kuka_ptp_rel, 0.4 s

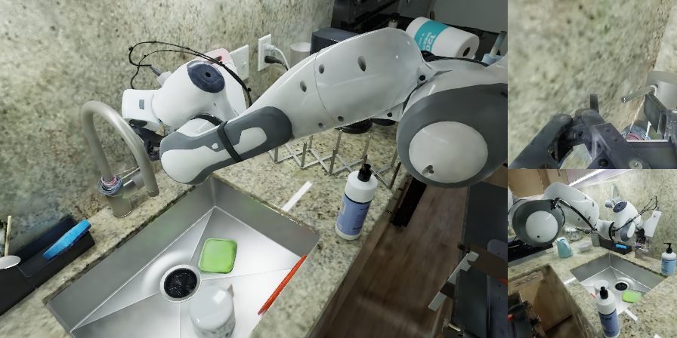R joints -3 84 6 -40 -7 170 -91, 939 -6 324, 73 1 -69, -69 -1 -73, 50. Camera 369 401 795, 37 -66 -65, -87 -49 0

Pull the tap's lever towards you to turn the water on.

PTP_REL {A1 0.41, A2 0.07, A3 -0.74, A4 0.14, A5 1.83, A6 -0.04, A7 -1.05}
